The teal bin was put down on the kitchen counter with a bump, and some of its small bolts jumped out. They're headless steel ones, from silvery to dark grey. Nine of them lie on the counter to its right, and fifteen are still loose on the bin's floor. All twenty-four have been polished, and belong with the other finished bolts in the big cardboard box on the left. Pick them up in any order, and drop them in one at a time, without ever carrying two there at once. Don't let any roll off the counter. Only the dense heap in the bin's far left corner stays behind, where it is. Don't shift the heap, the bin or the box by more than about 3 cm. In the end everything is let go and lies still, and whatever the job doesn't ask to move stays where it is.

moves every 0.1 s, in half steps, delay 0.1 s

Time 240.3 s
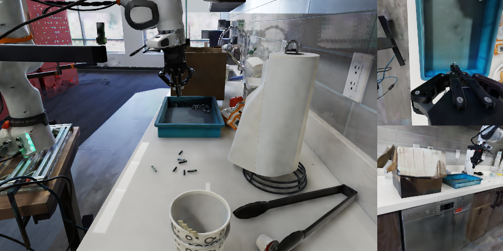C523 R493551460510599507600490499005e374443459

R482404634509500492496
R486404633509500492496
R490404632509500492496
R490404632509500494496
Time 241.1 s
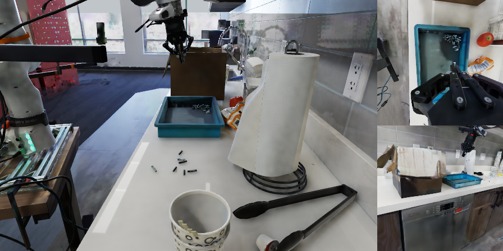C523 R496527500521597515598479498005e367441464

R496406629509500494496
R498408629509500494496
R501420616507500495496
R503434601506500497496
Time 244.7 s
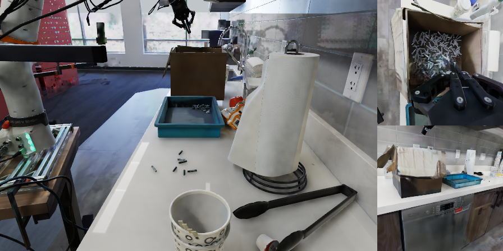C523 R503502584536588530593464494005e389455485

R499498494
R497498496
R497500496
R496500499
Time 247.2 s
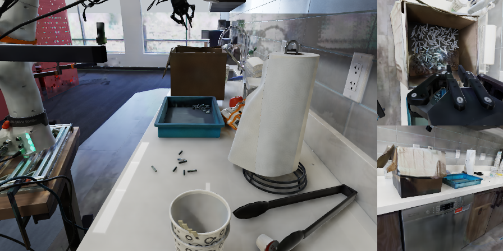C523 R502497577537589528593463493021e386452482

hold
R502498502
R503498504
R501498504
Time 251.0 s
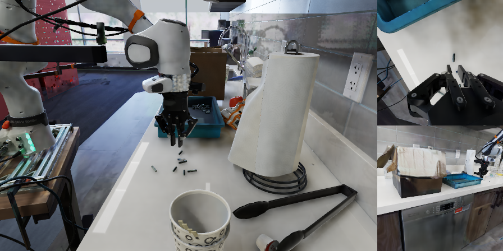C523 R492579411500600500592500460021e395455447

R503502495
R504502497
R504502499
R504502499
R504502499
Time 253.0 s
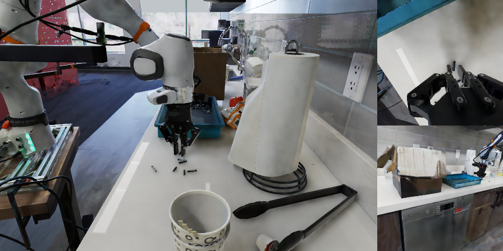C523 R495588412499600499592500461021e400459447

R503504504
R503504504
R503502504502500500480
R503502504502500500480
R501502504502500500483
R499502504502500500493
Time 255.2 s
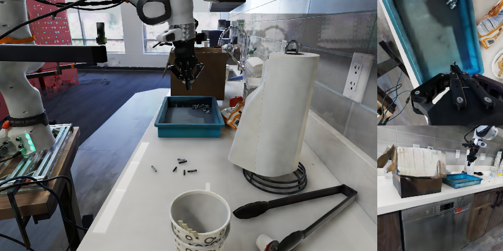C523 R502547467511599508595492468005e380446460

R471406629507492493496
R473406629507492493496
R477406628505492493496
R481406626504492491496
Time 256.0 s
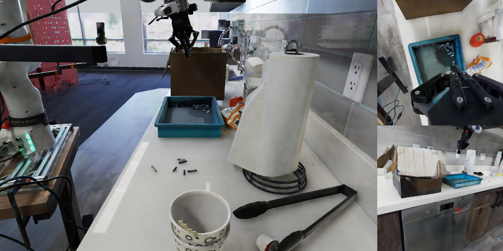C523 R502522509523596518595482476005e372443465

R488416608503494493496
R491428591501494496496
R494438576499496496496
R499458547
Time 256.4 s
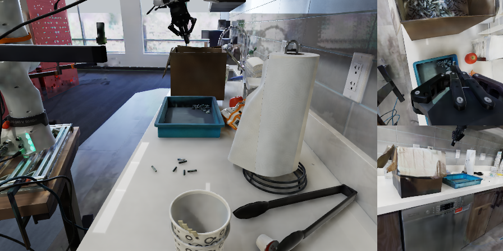C523 R500510528527593523595478479005e371443468

R503468550497498496496
R505474558497498496496
R505474570497496496496
R505476582497496494496
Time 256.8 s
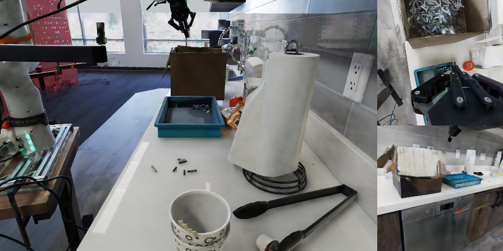C523 R500505537529592525595476480005e373444469

R506480588497496493496
R508486588499498492496
R513490589499498492496
R517492590499498492496
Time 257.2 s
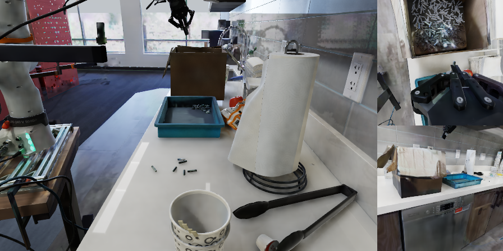C523 R500503551530591527595474483005e376445472

R519494590499498492496
R520494594500498492496
R519494590500500492496
R517494580500500492496
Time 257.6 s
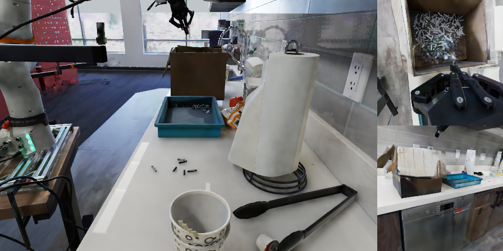C523 R500503565532590529595472485005e381448476

R516492566499500492496
R516492554499500492496
R516492544497500493496
R515492534497502494496
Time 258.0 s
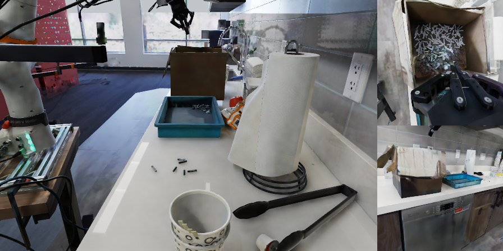C523 R501503576533589530594470485005e386451480

R513492528497502494496
R510492522497502494496
R508492519497502494496
R507492517497502494496
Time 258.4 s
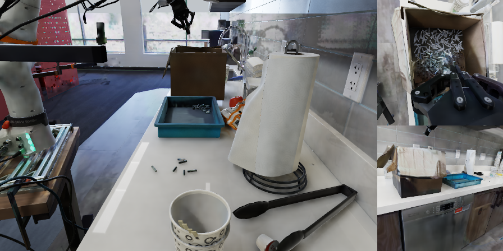C523 R502503580534589531594469485005e388453482

R507492517495500495496
R507494515495500495496
R506494509
R505496503
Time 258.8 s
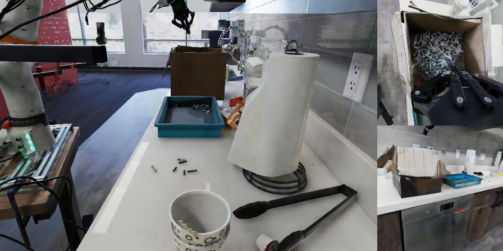C523 R502503583535588531594468486005e389454483

R504494499
R503494495495502497496
R503494495495502497496
R503494495495502497496
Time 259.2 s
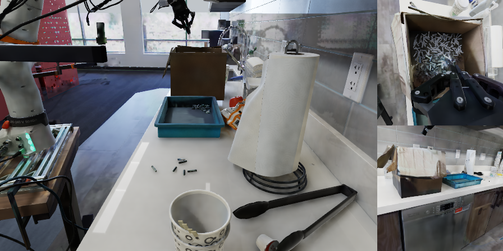C523 R503503584535588531594468486005e389455484

R501494496
R499496496
R499500496
R499502494
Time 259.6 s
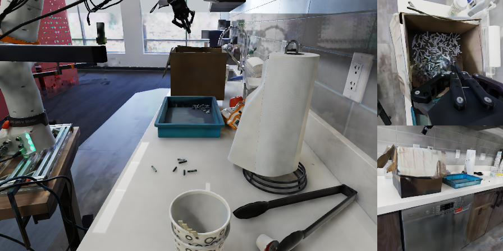C523 R503502584537588530593466486005e389455484

R499502494
R499500496
hold
hold
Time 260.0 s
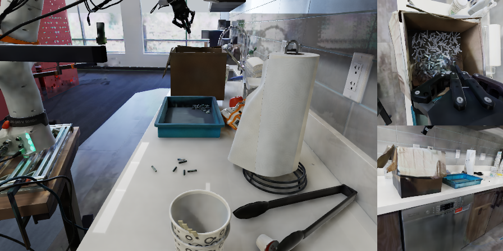C523 R503502583537588529593466486005e389455484

hold
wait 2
R500494500500500500516
R500488500500500500516
R500488500500500500514
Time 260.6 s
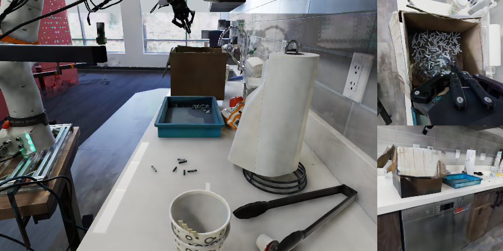C523 R503502583537588529593466486011e389455484

R500492500500500500505
hold
hold
hold
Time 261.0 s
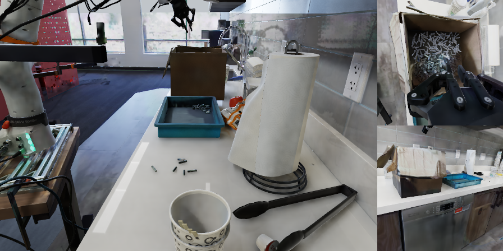C523 R503500583537588529593466486021e389455484

R503504495e502500500
R513510481498498500500e503500495
R527522458494496499500e506500491
R542536431490494500500e509500484
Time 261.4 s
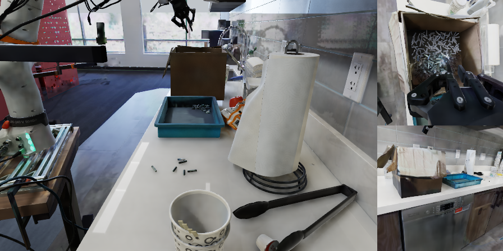C523 R504501582537588529593466485021e389455484

R557552400486490499500e514500475
R565568370482486499500e516498466
R570580342480482502500e515496459
R572588320478480502500e514494455
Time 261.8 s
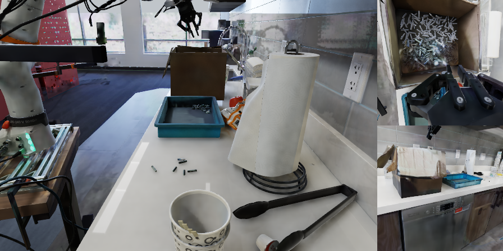C523 R512507568536590522593465491021e392455482

R568594300476478504500e513494449
R559600283476476504500e510492445
R548606267479474506500e507490440
R535610253479474508500e502490436
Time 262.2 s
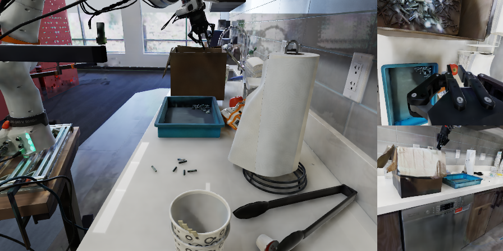C523 R525521536533594511594467504021e395456475

R521612242481472510500e500488435
R503610235484472511500e495488432
R484610232486470511500e491488432
R466608232488470512500e487486431
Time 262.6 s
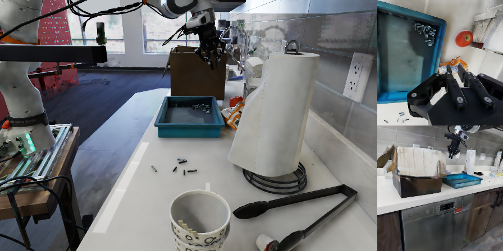C523 R530537495525597502595475518021e397456466

R444606236490470512500e483486432
R425602243492470514500e479486433
R408598257494470513500e474484436
R394592272496470513500e471484440
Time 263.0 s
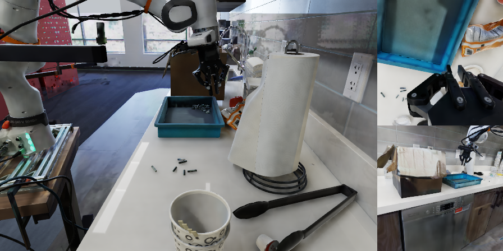C523 R524553452515599497594487532021e398456456

R383586290500472510500e467484445
R375578310502474510500e464484450
R371570331503476507500e463482452
R370562351503476507500e462482458
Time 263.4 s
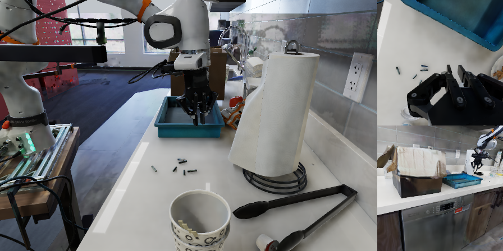C523 R508567416506600496590497542021e396456446

R375554375505478505500e461482465
R383546396507480503500e462482471
R395536418506482501500e463482476
R409528440506486499500e464482482
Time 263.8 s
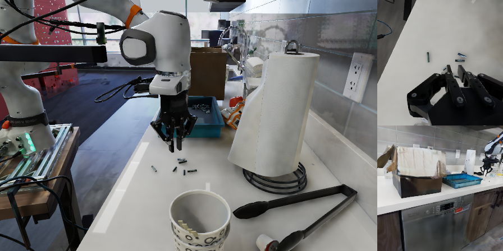C523 R490576394499600498586502550021e394456440

R428518461504488497500e466482490
R450508481503490493500e469482496
R469500498503492493500e472482503
R481494508502494491500
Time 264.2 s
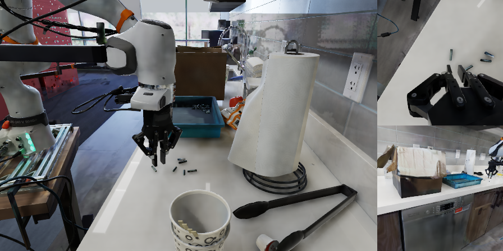C523 R481581386496600499584504554021e392456437

R488492510502496491500
R490492510502496491500
R490492510500498492500
R490494510500498492500
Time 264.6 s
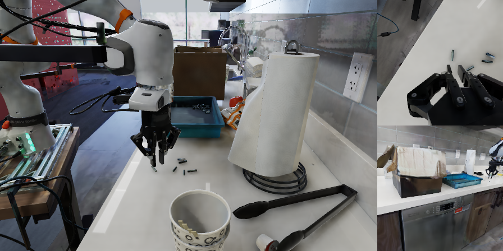C523 R481580386497600500584503555021e392455437

R487494508501498494500
R487496508
R491498506
R496502503
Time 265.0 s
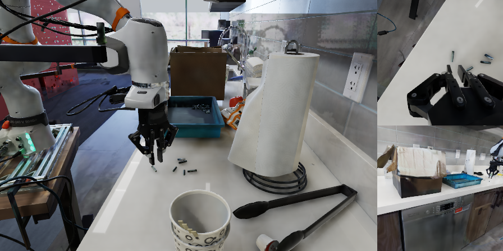C523 R479579386500600500583501555021e390454438

R500504502
R504504501
R506504499
R506502497
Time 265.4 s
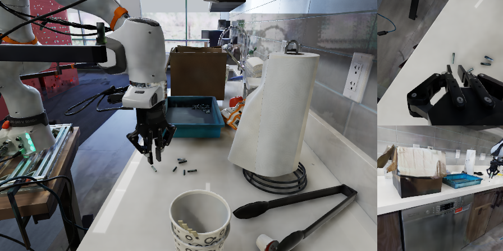C523 R478579387500600500583500556021e389453438

R506502497
R506502497
R506502497
R506502497
R506502497
R501522508500506500500
R495542517500510500500
R495550519500510500500
R493554518500508502500
R494544513
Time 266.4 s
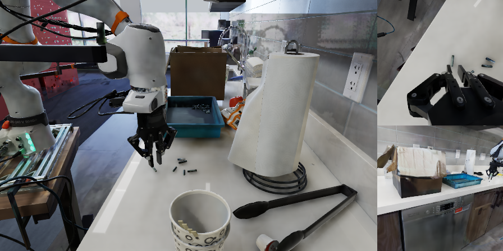C523 R478583388500600500584500554021e390454437

R496532509
R497520507
R497514507
R497508507
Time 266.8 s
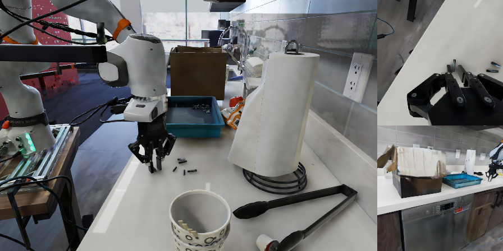C523 R478588389500600501585500553021e392456436

R497506507
R497506507
R497506507
R497504507498502500480
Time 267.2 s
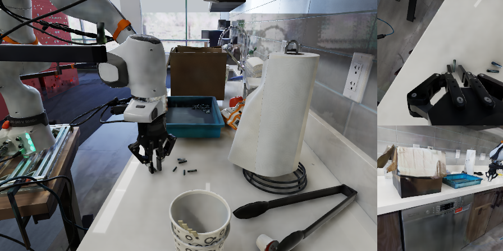C523 R478588389500600501585500553021e392456436

R497504507498500500480
R497504505500500500483
R494504503500500500493
R495484507
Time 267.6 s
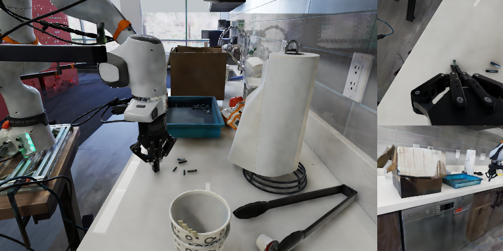C523 R479588389500600500585500552005e392456437

R496466511
R500438541
R500412567
R501392602
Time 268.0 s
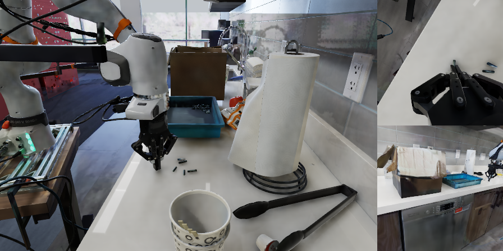C523 R480586391501600500585499552005e391455438

R499382624502496502496
R495382637504494499496
R492386640504494499496
R489392636506494499496
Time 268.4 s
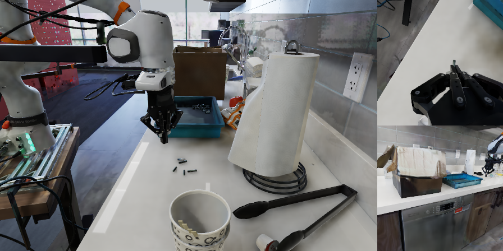C523 R484573409503600501584497553005e385449446

R489396636506494499496
R493398634506492497496
R493398634506492497496
R494398633507492495496
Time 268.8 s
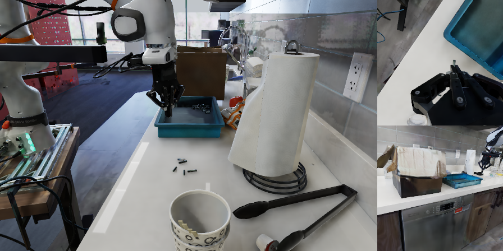C523 R486560430506600503582493556005e376444453

R494398631507490495496
R494400631507490495496
R496400631505490495496
R498400631505490493496
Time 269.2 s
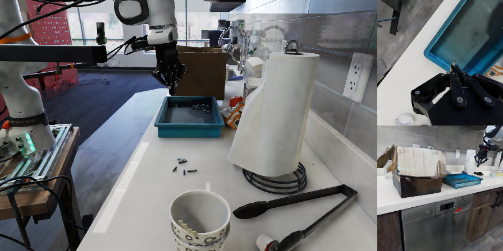C523 R488547451510599507579488560005e369442458

R500398630507488493496
R504396629507488493496
R506394629507488493496
R510394628507488493496
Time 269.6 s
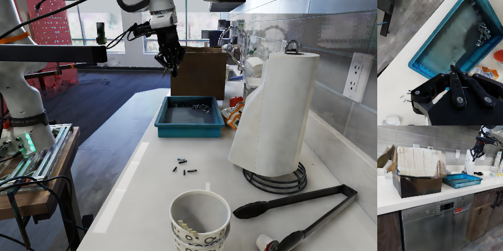C523 R489536472516598511574481564005e363441462

R510396630507488493496
R510396630507488493496
R513396632507488493496
R513396632507488493496
